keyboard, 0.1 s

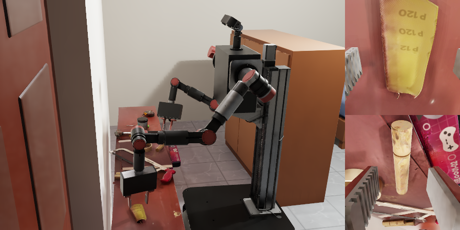R -35 799 1943, -17 89 -43, 93 1 -36, 34. L -142 837 1237, -6 99 15, 92 0 39, 66. Camera 889, 0 34 94, 100 0 0

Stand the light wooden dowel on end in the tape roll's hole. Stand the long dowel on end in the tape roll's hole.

R> f1 w1 x1
